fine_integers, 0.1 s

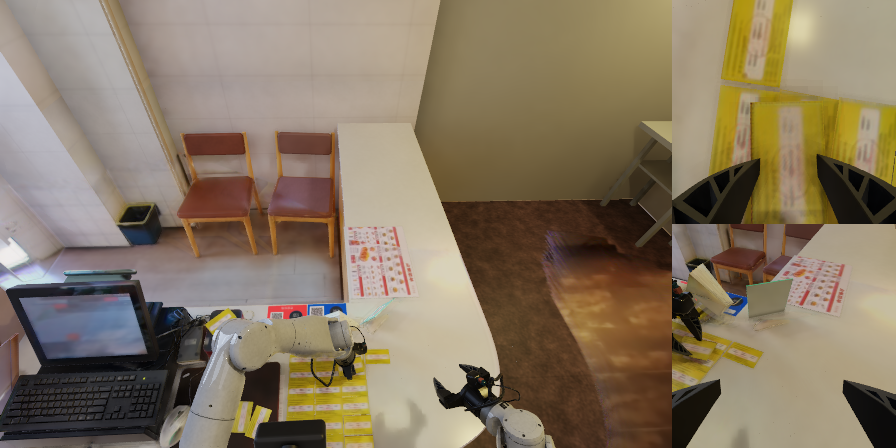R 264 -418 232, 77 30 -56, 37 -93 2, 89. L 378 -143 38, 5 -22 -97, -99 -16 -2, 51. Camera -72 -67 1217, 70 -3 -72, -3 -100 1
26436,-41808,23233,-25920,-5154,-13726,8926,37838,-14311,3831,22834,-19443,2758,5111

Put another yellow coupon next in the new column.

26436,-41808,23233,-25920,-5154,-13726,8914,35962,-20537,3542,21478,-20441,2615,4626
